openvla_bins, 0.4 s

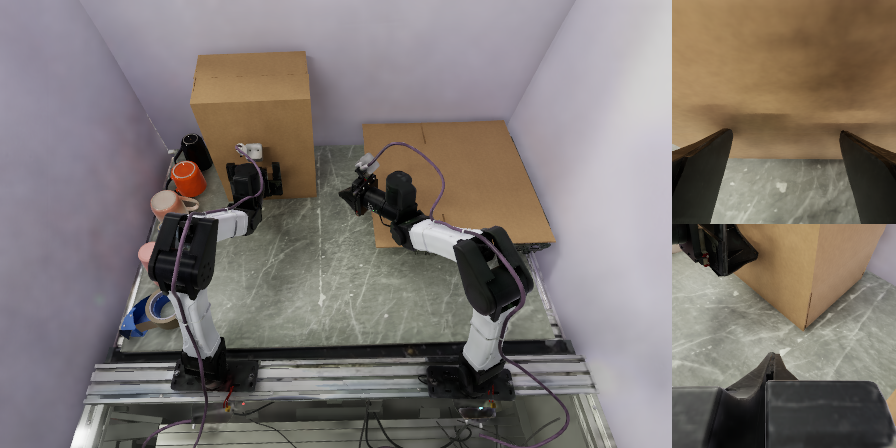R 18 -83 995, -77 -44 47, 63 -63 45, 0. L -228 -137 1097, -7 -64 77, 100 -4 6, 91. Camera 956, 0 -55 -83

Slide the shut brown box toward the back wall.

128 128 128 128 128 128 0 128 127 128 128 129 129 254
